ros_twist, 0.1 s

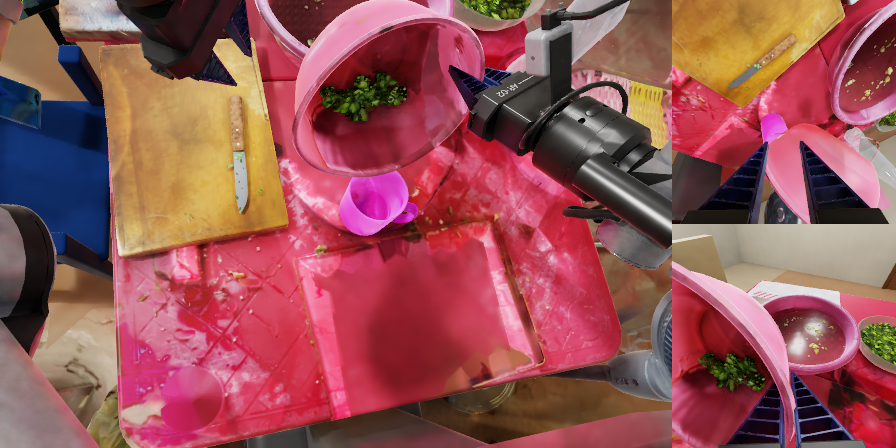R 472 -107 253, 84 37 -39, 42 -91 3, 10. L 470 172 274, 7 -34 -94, 81 -53 25, 36. Camera 166 188 705, 24 -22 -95, -15 -97 18

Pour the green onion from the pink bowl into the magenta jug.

right_twist: {linear: {x: 0.004, y: -0.004, z: -0.016}, angular: {x: -0.08, y: -0.34, z: 0.14}}
right_gripper: {position: 0.000}
left_twist: {linear: {x: 0.000, y: 0.000, z: 0.000}, angular: {x: 0.00, y: 0.00, z: 0.00}}
left_gripper: {position: 0.036}
